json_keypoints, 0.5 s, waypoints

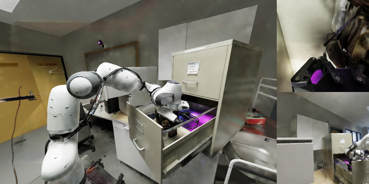R 528 -385 227, 21 1 -98, 42 90 10, 44. Camera -86 -495 639, 81 54 -24, 54 -84 -5
{"arm": {"points": [502.6, -386.0, 344.4, 514.4, -414.0, 224.0, 541.2, -356.7, 230.1]}}

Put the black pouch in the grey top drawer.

{"arm": {"points": [513.2, -387.6, 345.4, 524.0, -414.4, 224.6, 551.3, -356.7, 231.3]}}
